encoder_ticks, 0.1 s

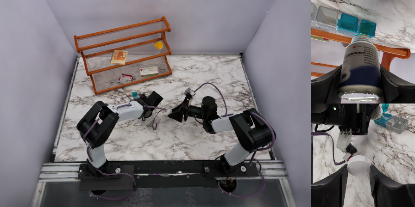R joints 22 94 24 57 -48 15, 270 -50 102, 33 93 -15, 83 -36 -42, 39. L joints -43 105 60 -23 -37 106, 368 139 72, 62 24 -75, -54 82 -19, 49. Camera -155 47 962, 49 -2 -87, -1 -100 1
2299,3114,2317,2701,1504,2216,39,1555,3241,2727,1781,1631,3255,49

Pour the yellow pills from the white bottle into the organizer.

2299,3114,2317,2701,1504,2216,25,1547,3221,2712,1796,1622,3250,35
